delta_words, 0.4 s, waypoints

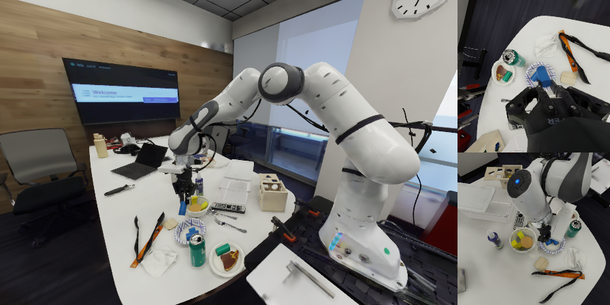R -196 467 610, 4 94 -35, -87 20 44, 29. Camera 650, 1 34 94, 100 -2 0

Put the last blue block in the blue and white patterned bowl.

R left 15 down 75 near 10 tipnear 2 cw 1 tipleft 1 close 29
